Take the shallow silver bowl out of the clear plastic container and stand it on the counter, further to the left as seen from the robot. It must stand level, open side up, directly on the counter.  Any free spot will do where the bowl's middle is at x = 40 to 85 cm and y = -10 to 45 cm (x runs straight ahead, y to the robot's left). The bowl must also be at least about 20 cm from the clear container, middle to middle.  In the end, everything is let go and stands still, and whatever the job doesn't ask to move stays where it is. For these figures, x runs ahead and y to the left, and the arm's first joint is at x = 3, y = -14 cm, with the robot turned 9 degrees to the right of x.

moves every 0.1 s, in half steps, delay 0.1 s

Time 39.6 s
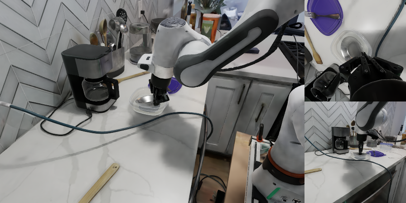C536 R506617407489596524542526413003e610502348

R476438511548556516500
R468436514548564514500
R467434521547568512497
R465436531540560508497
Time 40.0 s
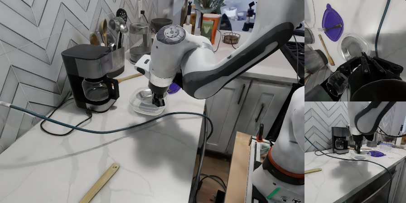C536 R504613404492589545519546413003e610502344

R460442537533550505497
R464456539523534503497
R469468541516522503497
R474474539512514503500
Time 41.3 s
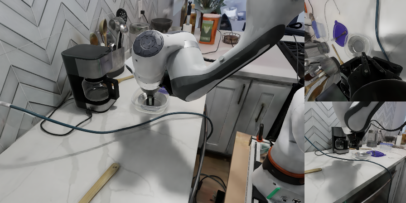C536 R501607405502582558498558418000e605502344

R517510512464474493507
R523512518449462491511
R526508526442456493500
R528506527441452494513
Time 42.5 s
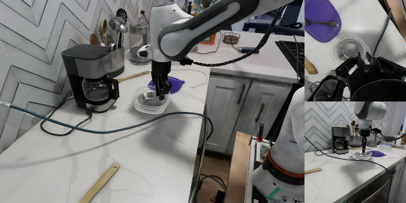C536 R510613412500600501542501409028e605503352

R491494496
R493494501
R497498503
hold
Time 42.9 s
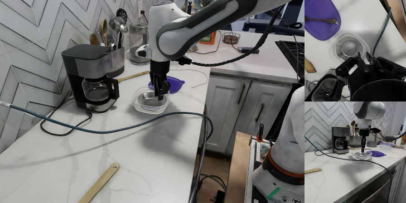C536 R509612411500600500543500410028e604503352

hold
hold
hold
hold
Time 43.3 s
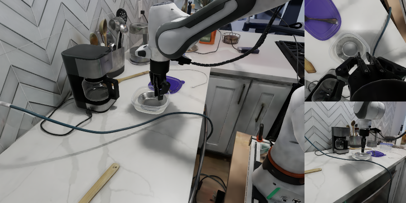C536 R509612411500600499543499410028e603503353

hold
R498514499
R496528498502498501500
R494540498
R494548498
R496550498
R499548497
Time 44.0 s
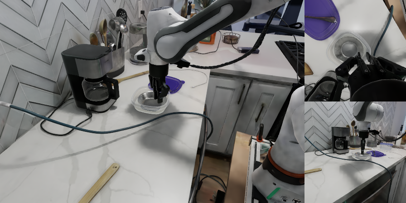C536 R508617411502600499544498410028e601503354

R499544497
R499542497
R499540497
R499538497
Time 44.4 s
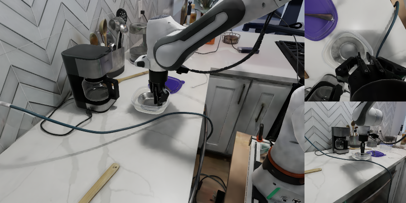C536 R508623411502600499544498410028e599504355

R499528497
R499520497
R498512499
R499508497
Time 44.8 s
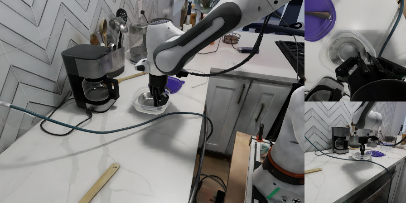C536 R508626411502600499544498410028e597504356

R499506497503500503472
R499506497503500503472
R501504498503500503475
R501502498501500503485
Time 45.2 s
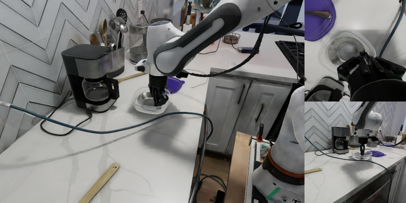C536 R508626411501600499544499410015e597504356

R507506494500500500486
R508506492500500500487
R507506494499500497487
R507504494
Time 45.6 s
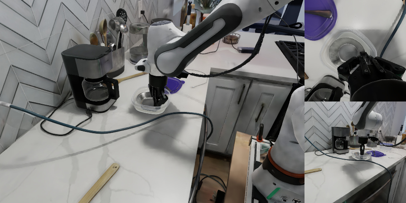C536 R507626411499600500544501410014e597504355

R507504494
R507504494
R507504494
R507504494
R506504496
R506504496
R506504496
R506504496
R506504496
R506504496
R506504496
R509498495501500498490
R509492495503500499490
R509484495508500501490
R510476498513500506490
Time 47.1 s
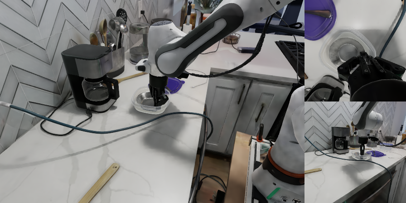C536 R508626410499600500544501410013e598504355

R509468499518502508490
R508462501524502510490
R508458501526504511488
R507454503528504512490
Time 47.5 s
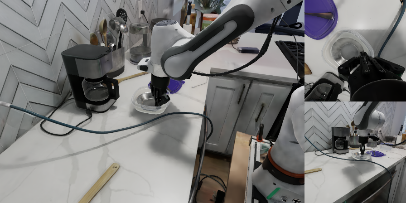C536 R508624410496600508545509411010e603503352

R507452505529504513491
R505450509529506513492
R499446508533516514493
R494442508537526516495
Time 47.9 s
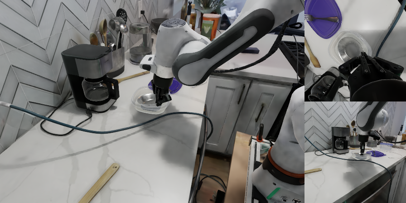C536 R508619409491597521543523413005e609502348

R483440508543542516500
R477436508548554516500
R468434513548562514500
R467434516545566511500
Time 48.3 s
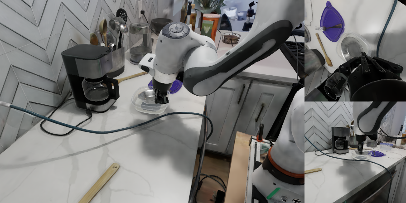C536 R507614407491591540525541412003e611502343

R466436524538558508497
R461440531531550505497
R466456533520534504497
R470466535514522504497
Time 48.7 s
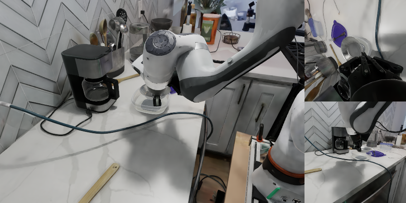C536 R505609405501583556502556417003e608502341

R475472533510512502497
R480472531508508501497
R484472528508506501497
R484470526508506501497
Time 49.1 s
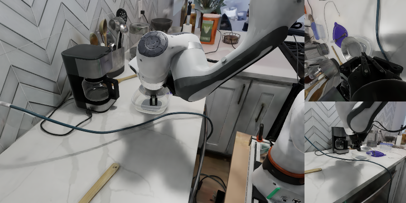C536 R504608407503582557497557418003e605502343

R485474520506506501497
R488484512
R493494506
hold
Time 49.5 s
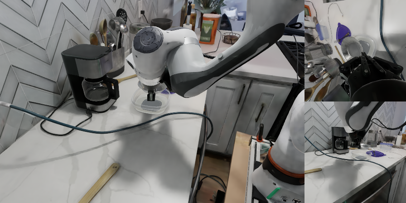C536 R502605409504580560495560420003e604502343

hold
hold
hold
hold
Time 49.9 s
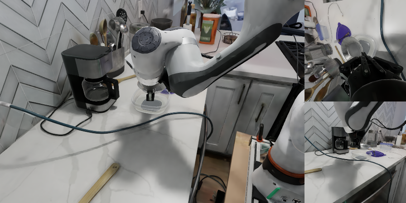C536 R502605410505580560495560420003e604502344

hold
R502492470500502500497
R502486440500506500497
R502478394500514500497
R500470358499518502497
R501470335499522502497
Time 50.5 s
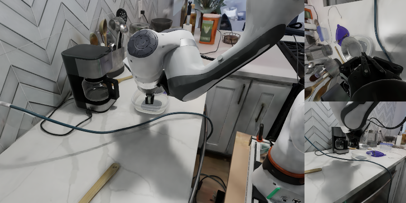C536 R501604402507579560492561421003e604503342

R502474329499524502497
R504482330497524501497
R503492331495524502497
R498502332494526499497
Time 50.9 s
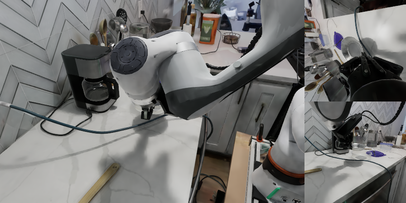C536 R502600377513578561483562424003e604503339

R496510333494526499498
R493530338492526499498
R491548344492524499498
R492576381491520496498
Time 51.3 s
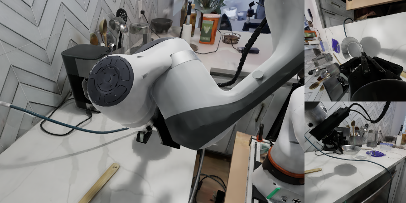C536 R502600353518578559474562426003e598504338

R493598414492516494498
R496610453493512495498
R497614477495508496498
R492594488
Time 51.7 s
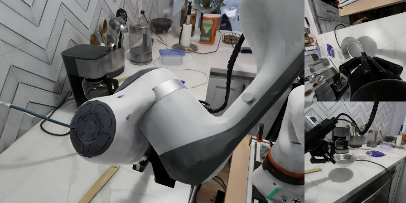C536 R502612341523579557469561427003e587507341

R491578490
R493558491
R495546491
R496532494
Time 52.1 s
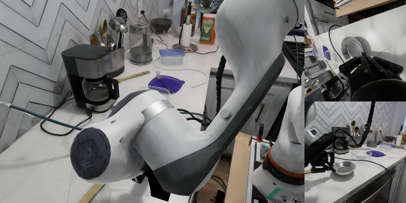C536 R502623341525579556468561427003e580509344

R496522494
R498516495
R498512495
R498512495
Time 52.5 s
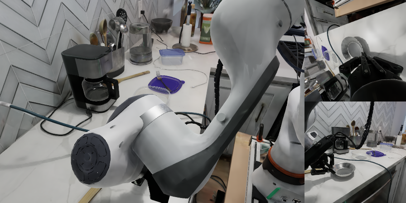C536 R501625340525579556468561427003e578510345

R497512497
R499510497
R502508501
R502504501
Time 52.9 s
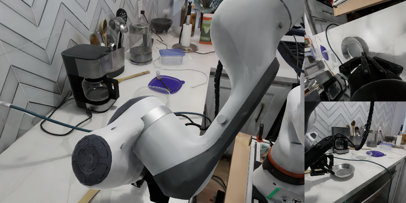C536 R501626340524580555468560427003e578510344

hold
hold
hold
R502500501498500499515
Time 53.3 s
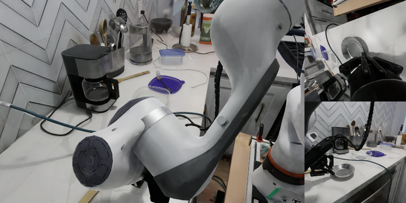C536 R501626340524580555468560427003e578510344

R502500501498500499515
R502500501500500500514
R502498501
R503496499
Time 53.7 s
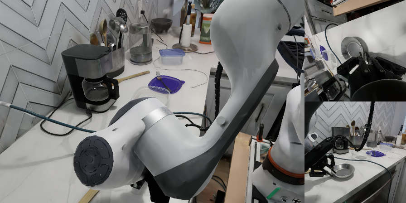C536 R501627340524580555468560426018e578510344

R501496498
R501496498
R501496498
R503496499
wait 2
R499488491
R496478483
R492456473499500497517
R489438465499502497517
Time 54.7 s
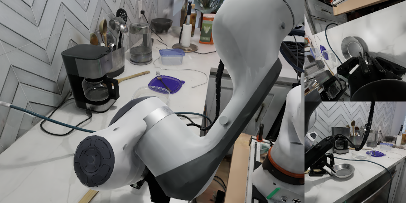C536 R501625339523580555468560427019e579510344

R488422467500502496540
R489412469498500495535
R492420479498500495540
R496428485498500495540
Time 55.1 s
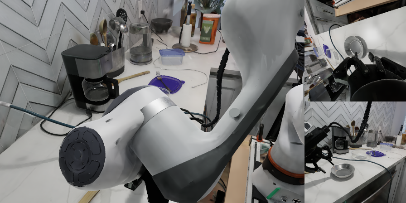C536 R499615335522580556467560427052e581509342

R499452493498502495531
R502474494499502493522
R503488497497502492513
R503496497497500492500
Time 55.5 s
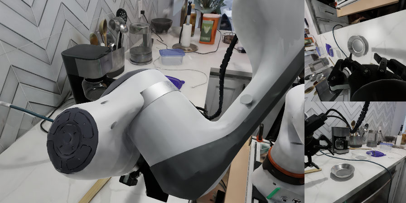C536 R498608334521580556467560427085e584508341

R502498496497500492500
R502498496498502495500
hold
R497500497
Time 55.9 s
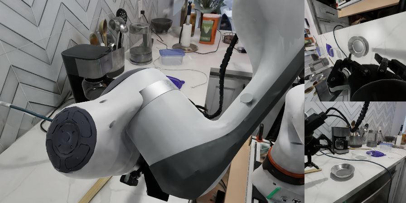C536 R499608334523580556468560427087e584508341

R496502498
R496504498
R498504499
hold
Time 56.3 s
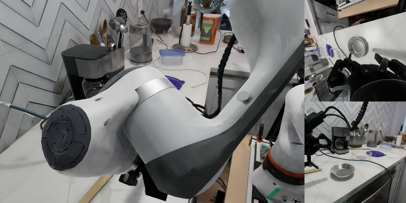C536 R499608333524580555468560427087e583508341

hold
hold
hold
hold
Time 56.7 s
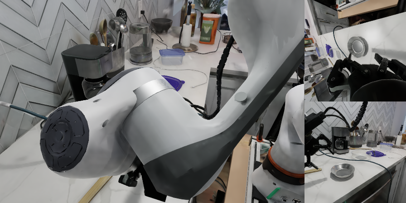C536 R498608333524580555468560426087e582508341

hold
hold
hold
hold
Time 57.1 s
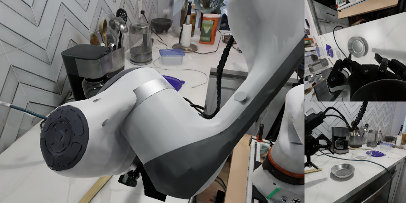C536 R498608333524580555468560426087e582508342

hold
hold
hold
hold
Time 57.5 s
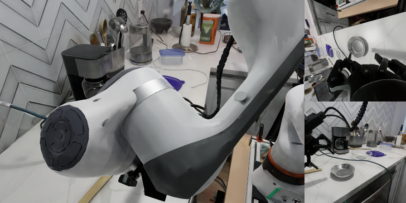C536 R498608333524580555468560426087e582508342

hold
hold
hold
hold
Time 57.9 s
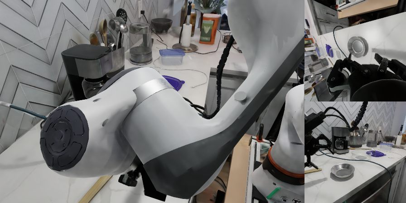C536 R498608333524580555468560426087e582508342

done
